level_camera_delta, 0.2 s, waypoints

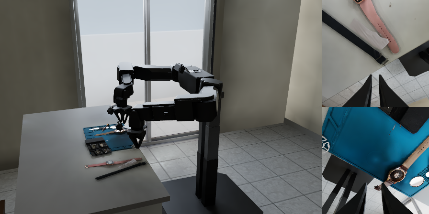R -215 701 1688, 0 100 0, -81 0 58, 24. L -109 700 1382, 1 100 0, 28 0 96, 11. Base. Camera 805, 0 34 94, 100 0 0

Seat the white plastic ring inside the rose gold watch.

R518502473499490502534 L500500500500500500501 B500500500
